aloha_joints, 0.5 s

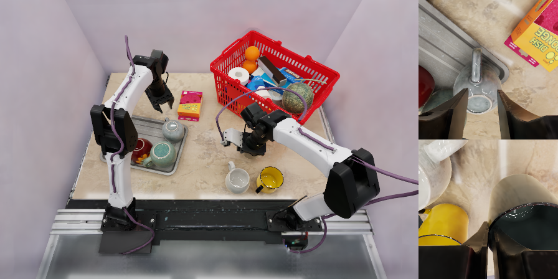R joints 32 87 64 -57 -8 -52, 238 -163 110, 7 20 -98, 99 -11 5, 6. L joints -13 127 122 -73 -7 -43, 440 198 135, 21 6 -98, 50 -86 6, 36. Camera -108 11 855, 48 0 -88, 0 -100 0
[-0.229, 2.216, 2.133, -1.272, -0.116, -0.753, 0.42, 0.550, 1.515, 1.121, -0.992, -0.136, -0.909, 0.07]

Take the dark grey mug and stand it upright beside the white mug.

[-0.233, 2.234, 2.130, -1.287, -0.161, -0.740, 0.41, 0.558, 1.515, 1.100, -1.020, -0.145, -0.919, 0.00]
